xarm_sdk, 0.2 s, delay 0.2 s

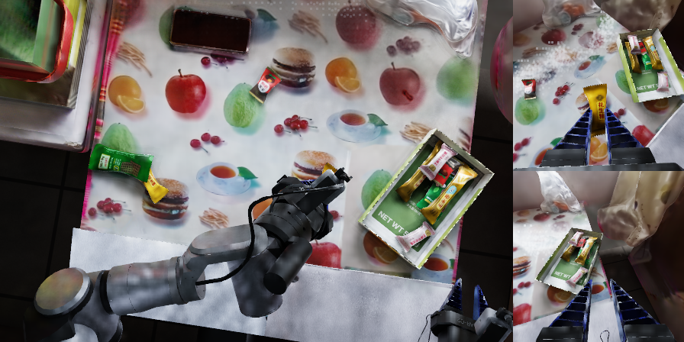R 255 -299 144, 79 -17 -59, -21 -98 0, 33. L 393 -11 125, 52 -41 -75, -62 -78 0, 22. Camera 363 105 1084, 4 1 -100, 15 -99 0
right.set_servo_cartesian([254.8, -298.6, 144.2, 179.7, -54.2, -11.6])
right.set_gripper_position(269)
left.set_servo_cartesian([392.9, -11.3, 124.7, 179.8, -41.2, -38.2])
left.set_gripper_position(180)

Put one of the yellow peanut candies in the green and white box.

right.set_servo_cartesian([254.8, -298.6, 144.1, 179.7, -54.2, -11.6])
right.set_gripper_position(271)
left.set_servo_cartesian([383.7, -60.8, 109.7, 179.8, -42.1, -43.1])
left.set_gripper_position(78)
